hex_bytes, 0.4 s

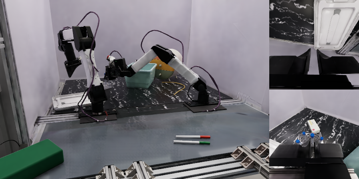R -207 361 1399, -70 14 70, 71 -2 70, 11. L -410 307 1251, 20 98 8, 41 -1 -91, 23. Camera 456, 0 31 95, 100 0 0

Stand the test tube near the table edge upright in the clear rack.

7B47FE80B800800800FFF800800800800800800BF7
